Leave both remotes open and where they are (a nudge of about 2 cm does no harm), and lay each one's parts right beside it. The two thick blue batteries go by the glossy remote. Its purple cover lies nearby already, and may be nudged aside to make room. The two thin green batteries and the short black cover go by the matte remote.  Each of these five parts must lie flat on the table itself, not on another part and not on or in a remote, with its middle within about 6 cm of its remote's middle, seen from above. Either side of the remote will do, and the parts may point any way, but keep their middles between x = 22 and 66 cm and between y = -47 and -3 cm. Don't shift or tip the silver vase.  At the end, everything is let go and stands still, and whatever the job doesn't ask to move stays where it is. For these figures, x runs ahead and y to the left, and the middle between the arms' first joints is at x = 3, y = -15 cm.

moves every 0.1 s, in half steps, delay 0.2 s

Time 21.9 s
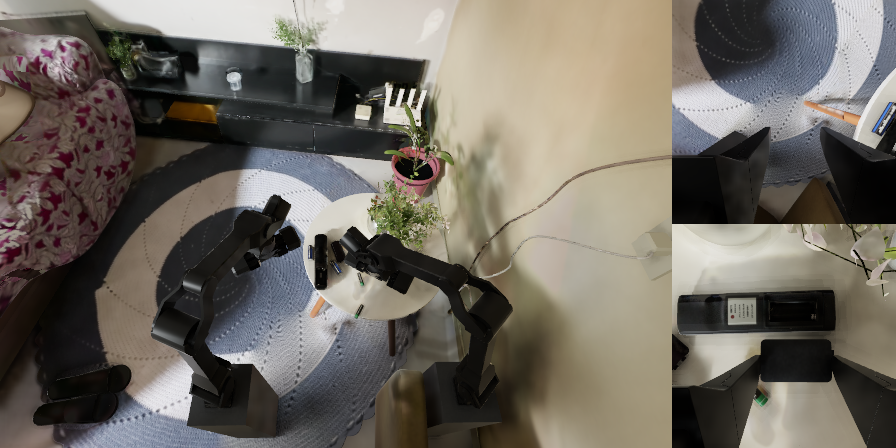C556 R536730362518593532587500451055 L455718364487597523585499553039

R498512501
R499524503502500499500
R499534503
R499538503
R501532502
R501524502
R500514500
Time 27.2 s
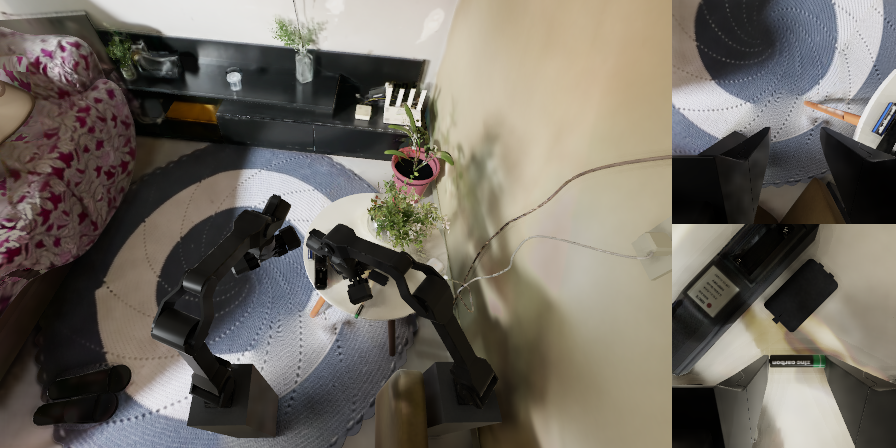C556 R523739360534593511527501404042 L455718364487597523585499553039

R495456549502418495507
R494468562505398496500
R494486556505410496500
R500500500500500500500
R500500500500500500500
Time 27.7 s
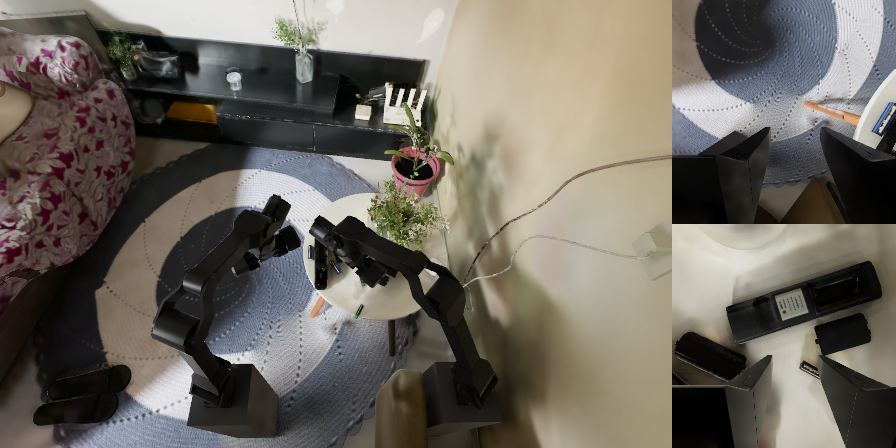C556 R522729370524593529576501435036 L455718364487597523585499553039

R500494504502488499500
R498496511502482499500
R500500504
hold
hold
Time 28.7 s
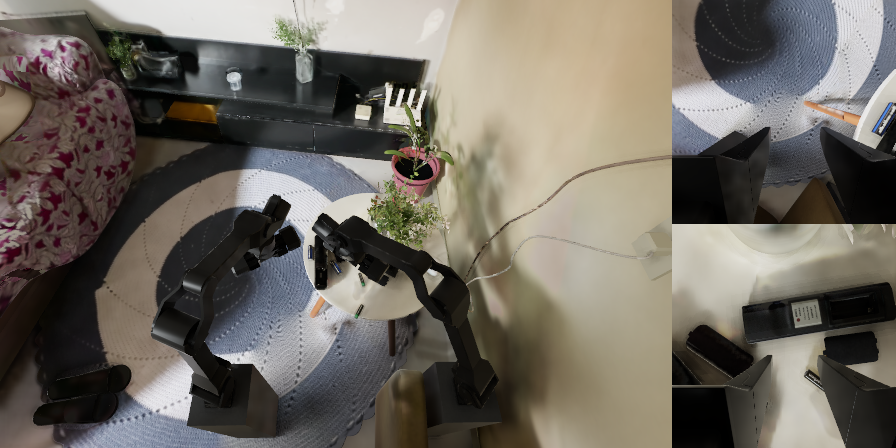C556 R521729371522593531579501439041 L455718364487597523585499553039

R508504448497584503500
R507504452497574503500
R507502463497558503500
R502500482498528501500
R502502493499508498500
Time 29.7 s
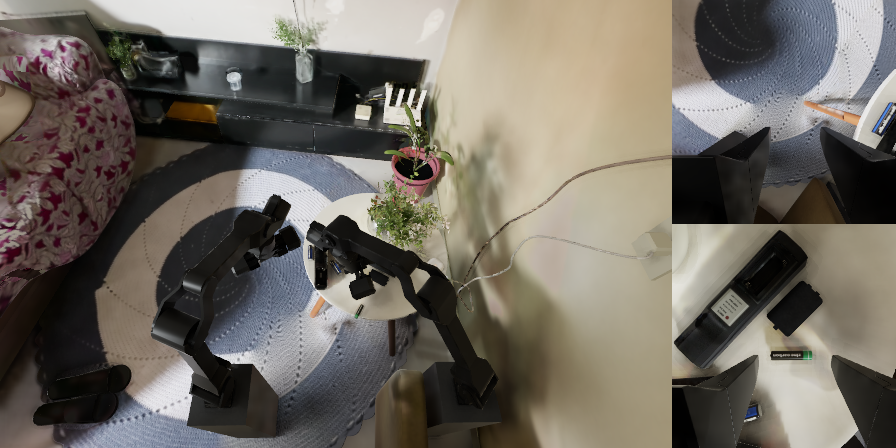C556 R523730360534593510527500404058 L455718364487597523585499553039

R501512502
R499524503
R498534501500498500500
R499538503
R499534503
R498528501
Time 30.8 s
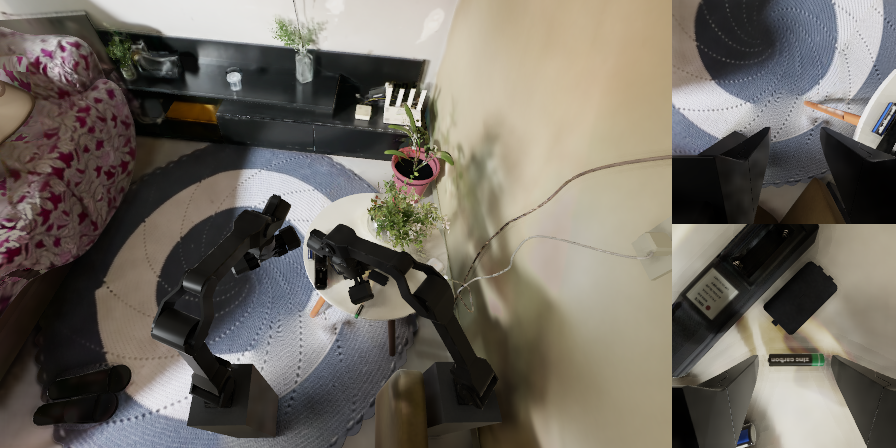C556 R523739360534593511527501404052 L455718364487597523585499553039

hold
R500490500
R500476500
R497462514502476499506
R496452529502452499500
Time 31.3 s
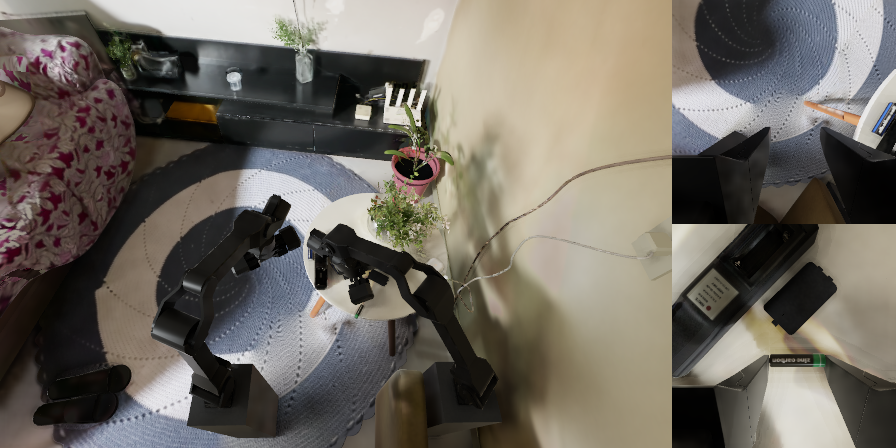C556 R523738360534593510527501404042 L455718364487597523585499553039

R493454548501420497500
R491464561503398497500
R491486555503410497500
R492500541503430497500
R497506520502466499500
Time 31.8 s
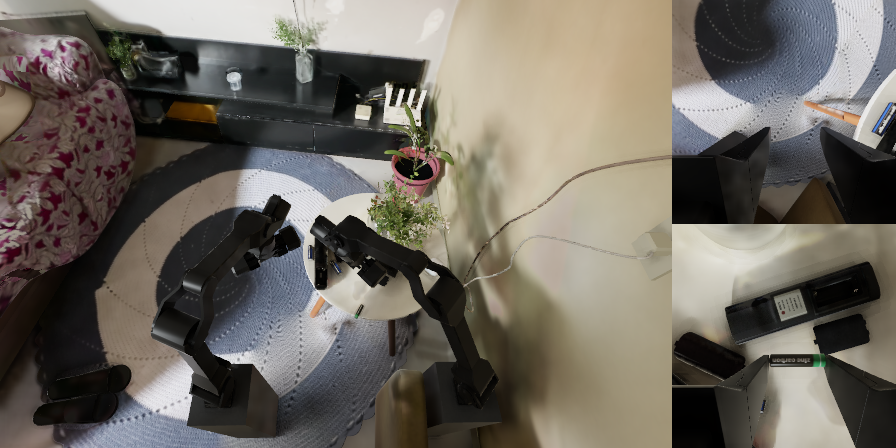C556 R522729370524593528576500435042 L455718364487597523585499553039

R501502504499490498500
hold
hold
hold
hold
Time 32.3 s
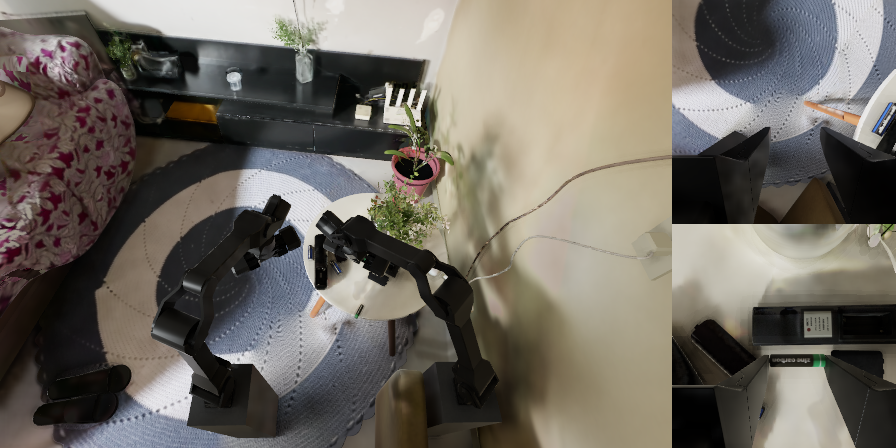C556 R522729374518593533588500452042 L455718364487597523585499553039

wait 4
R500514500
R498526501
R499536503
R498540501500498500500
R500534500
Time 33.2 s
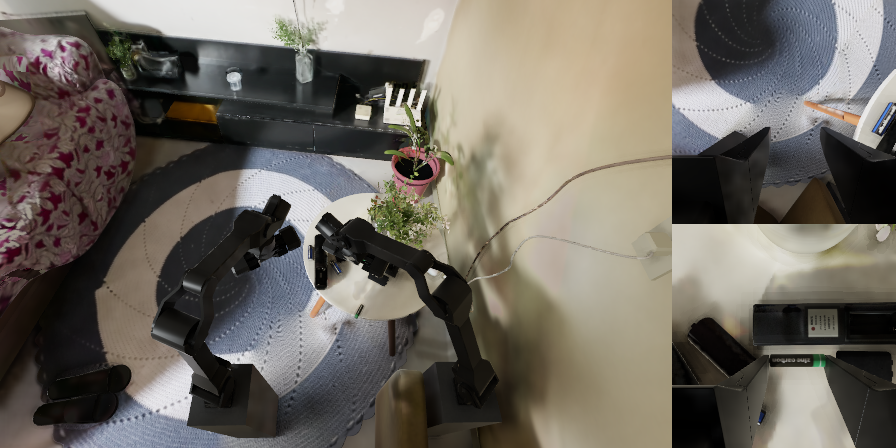C556 R521733374518593533588500453042 L455718364487597523585499553039

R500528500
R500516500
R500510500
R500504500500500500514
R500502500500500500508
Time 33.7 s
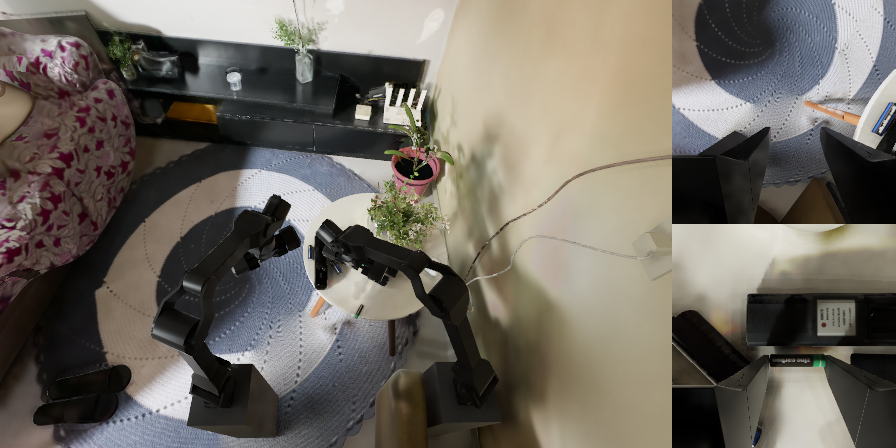C556 R521739374517593533589500454042 L455718364487597523585499553039

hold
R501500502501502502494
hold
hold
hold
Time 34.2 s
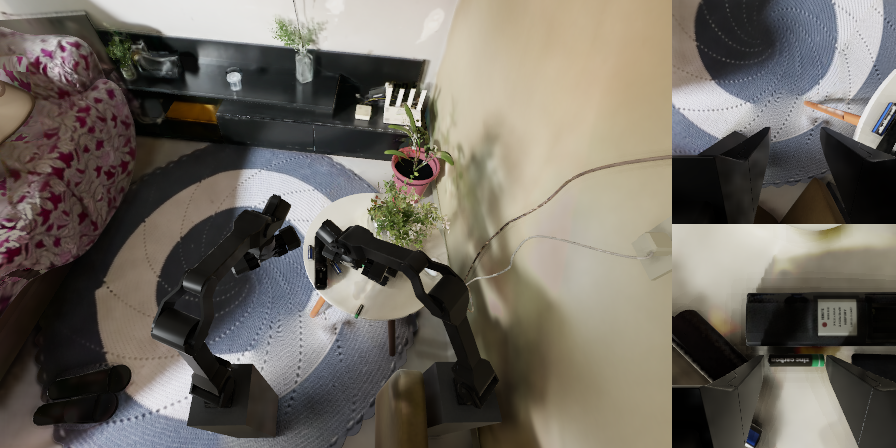C556 R521739374517593533589500454049 L455718364487597523585499553039

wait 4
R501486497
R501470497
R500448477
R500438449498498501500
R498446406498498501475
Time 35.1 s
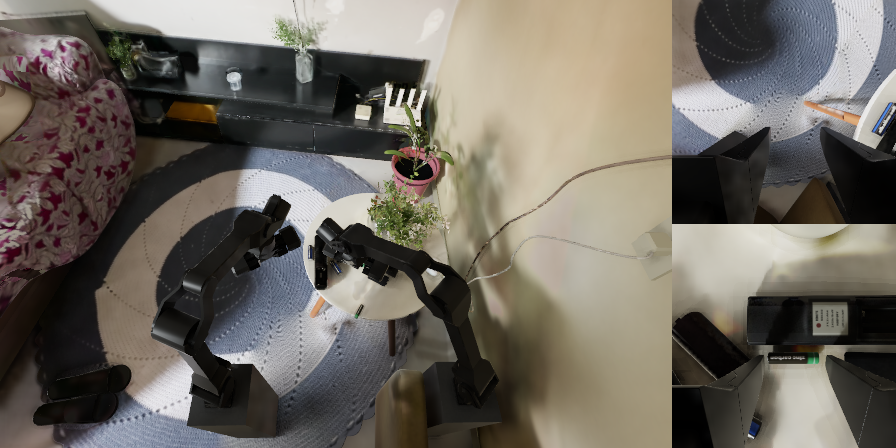C556 R521734373517593533589501453049 L455718364487597523585499553039

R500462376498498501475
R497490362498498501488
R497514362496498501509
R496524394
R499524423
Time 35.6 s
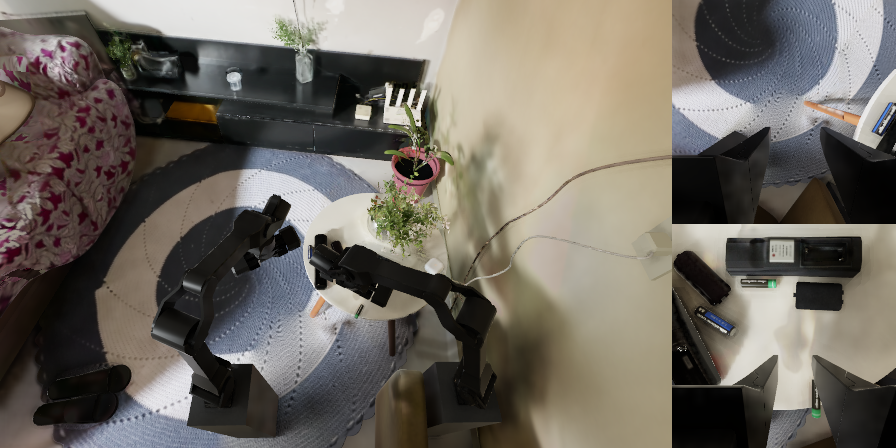C556 R520726347516593533589501455026 L455718364487597523585499553039

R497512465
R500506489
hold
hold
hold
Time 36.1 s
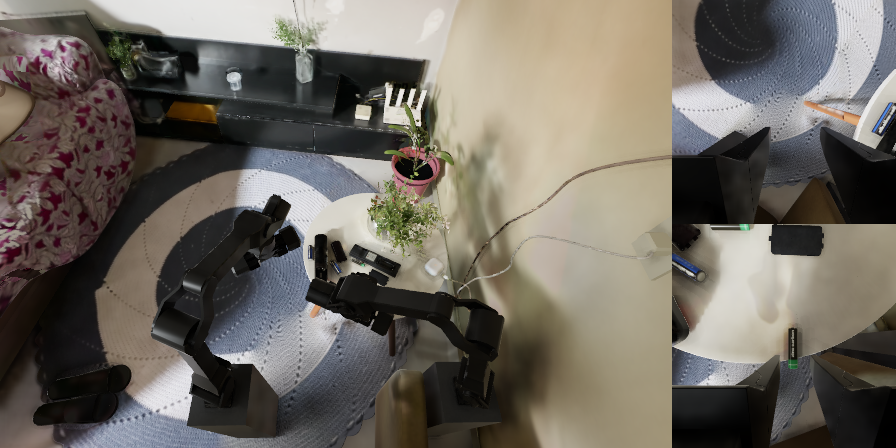C556 R520729334515593532589501455024 L455718364487597523585499553039

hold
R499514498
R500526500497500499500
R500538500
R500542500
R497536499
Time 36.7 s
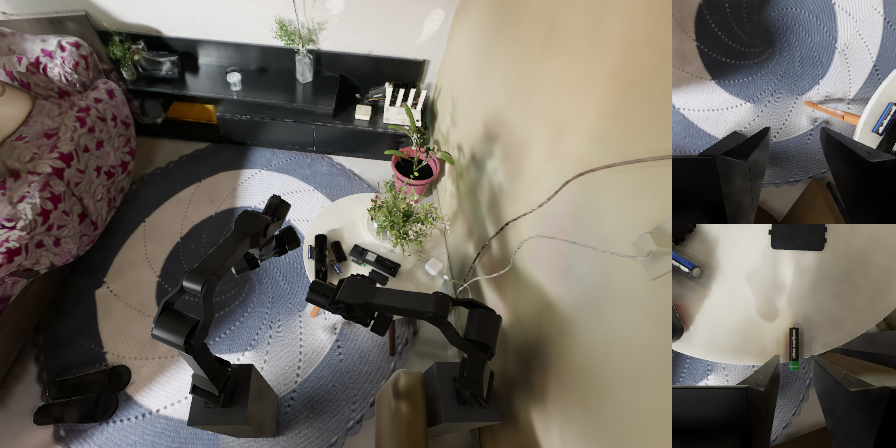C556 R520733334515594532589501455024 L455718364487597523585499553039

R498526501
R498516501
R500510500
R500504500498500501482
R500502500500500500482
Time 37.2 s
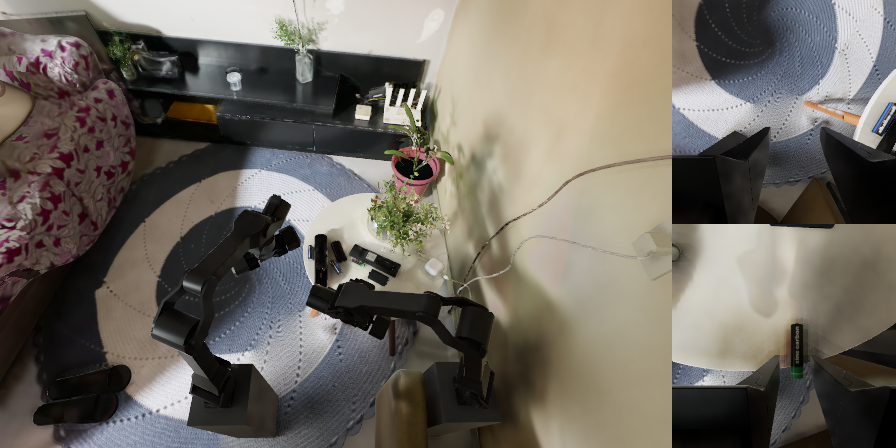C556 R520739334515594531589500455024 L455718364487597523585499553039

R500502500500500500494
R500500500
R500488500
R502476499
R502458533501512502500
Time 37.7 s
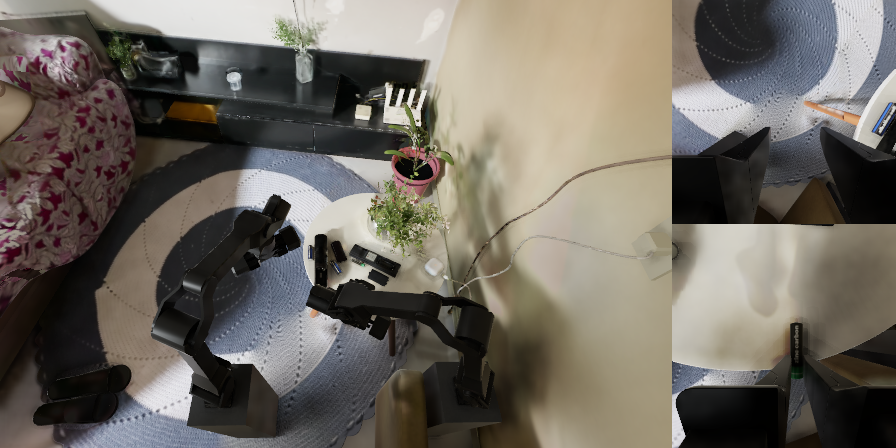C556 R520739334515594531589501455007 L455718364487597523585499553039

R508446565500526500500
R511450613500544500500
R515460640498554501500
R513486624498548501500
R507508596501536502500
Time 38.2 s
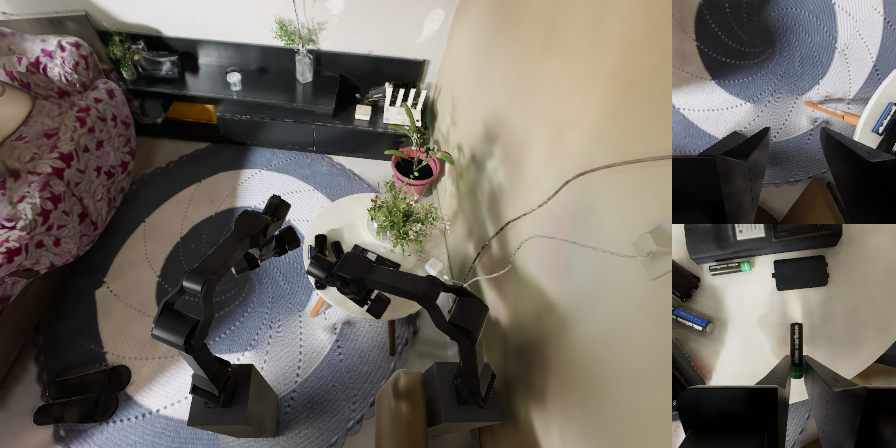C556 R522729354523594525574500433007 L455718364487597523585499553039

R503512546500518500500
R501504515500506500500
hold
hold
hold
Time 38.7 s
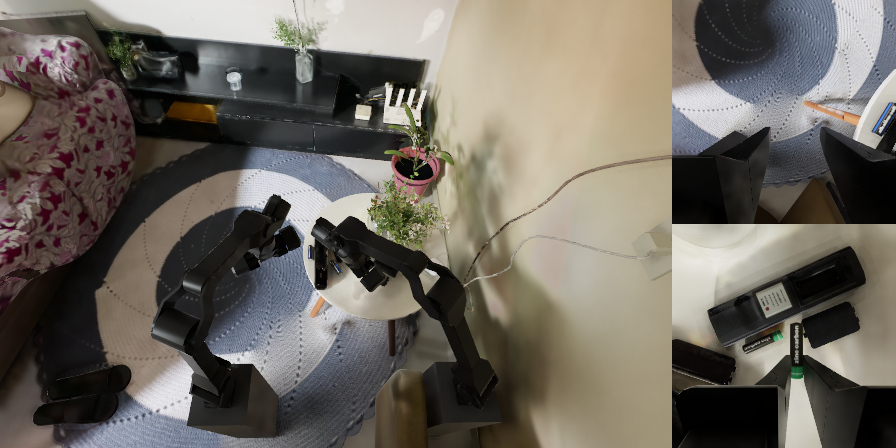C556 R523730366527594521562500422007 L455718364487597523585499553039

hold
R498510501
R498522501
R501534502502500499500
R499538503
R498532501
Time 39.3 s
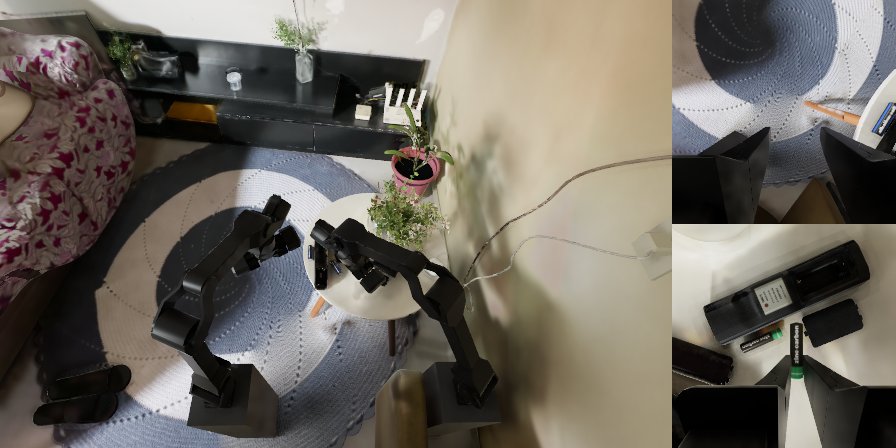C556 R523733366527594522562500422007 L455718364487597523585499553039

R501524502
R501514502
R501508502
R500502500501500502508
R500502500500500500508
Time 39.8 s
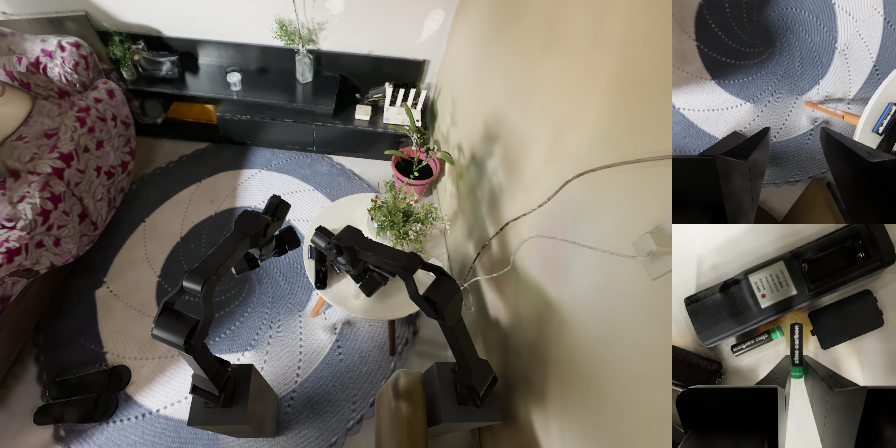C556 R523739366527594522562501422007 L455718364487597523585499553039

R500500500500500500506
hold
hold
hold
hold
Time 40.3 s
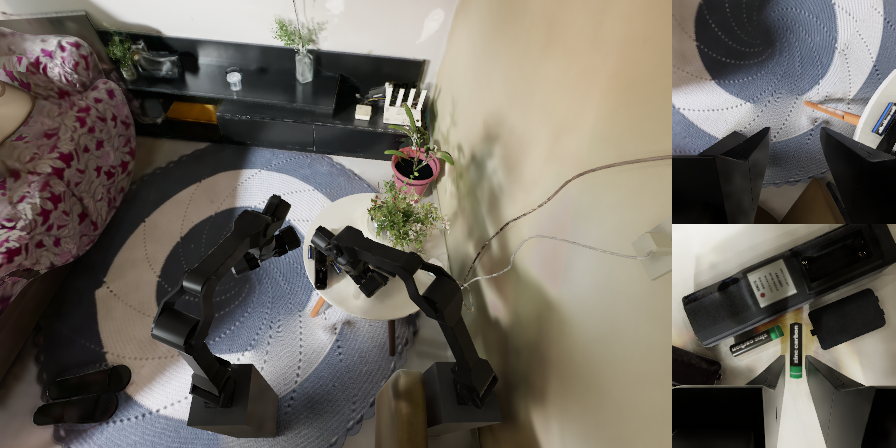C556 R523739366527594522562501422016 L455718364487597523585499553039

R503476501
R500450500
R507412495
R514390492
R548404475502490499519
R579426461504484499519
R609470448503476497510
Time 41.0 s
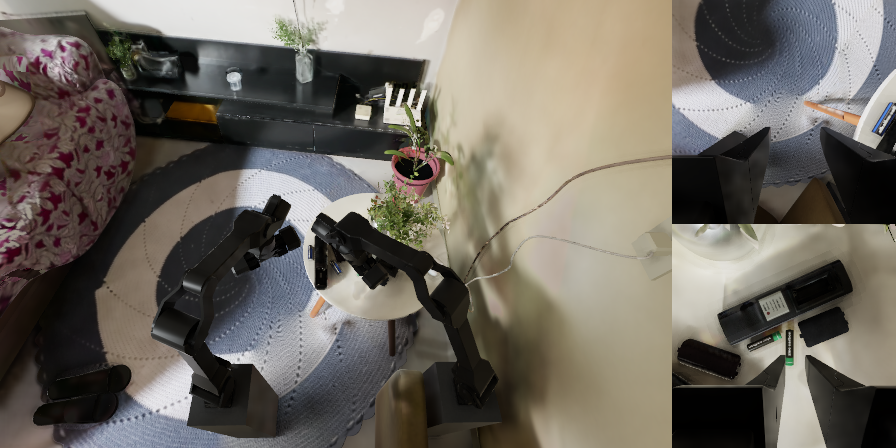C556 R527719364526594523564501423025 L455718364487597523585499553039

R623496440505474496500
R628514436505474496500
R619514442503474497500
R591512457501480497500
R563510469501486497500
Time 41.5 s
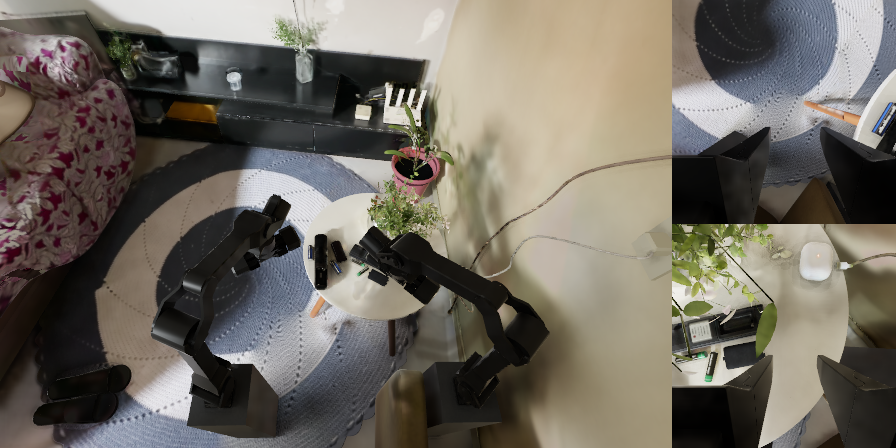C556 R553716351523593530578502437035 L455718364487597523585499553039

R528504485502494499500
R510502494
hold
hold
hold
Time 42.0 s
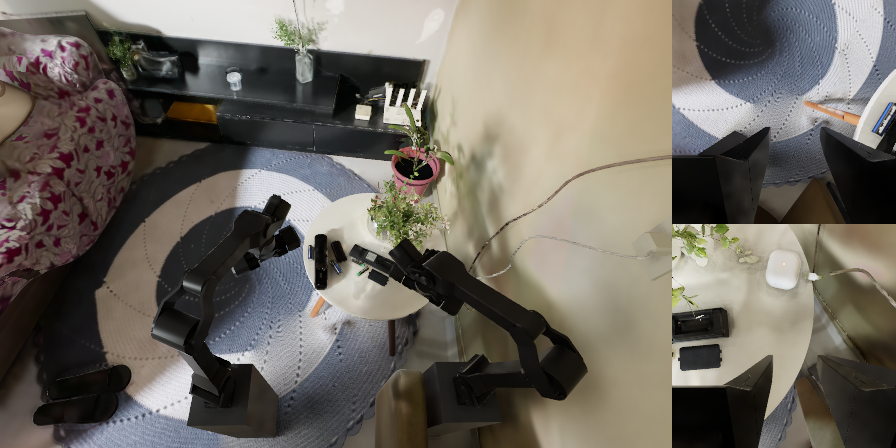C556 R564717345521592533583501444035 L455718364487597523585499553039

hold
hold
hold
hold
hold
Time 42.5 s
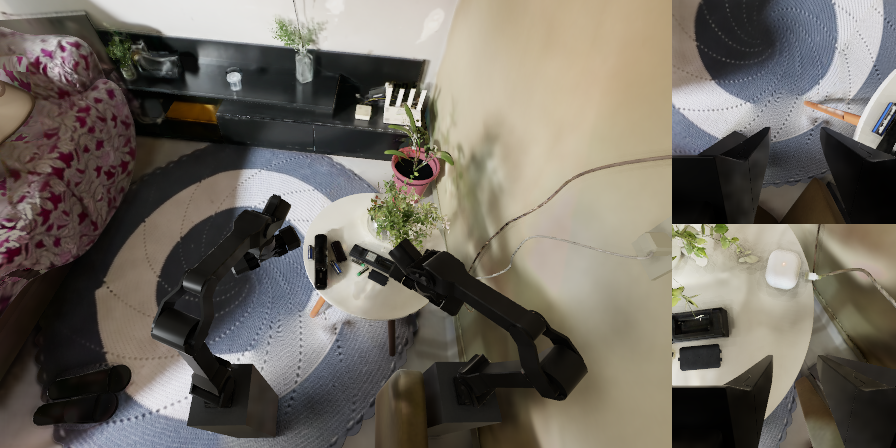C556 R564717345521592533582501443035 L455718364487597523585499553039

hold
hold
hold
hold
hold
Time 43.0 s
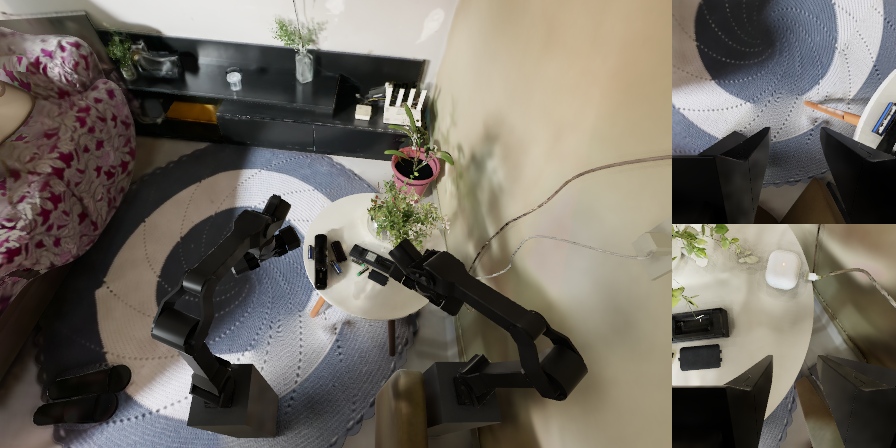C556 R564717345521592533582501443035 L455718364487597523585499553039

hold
